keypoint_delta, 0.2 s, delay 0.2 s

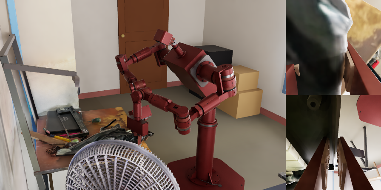R 17 852 1695, 32 88 -35, 75 -1 66, 7. L -31 833 1496, 0 100 0, 65 0 -76, 24. Base. Head 0 63. Camera 876, 0 34 94, 100 0 0

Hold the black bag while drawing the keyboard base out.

R511500517506500506495501497 L497500493484500518515500482 B500500500
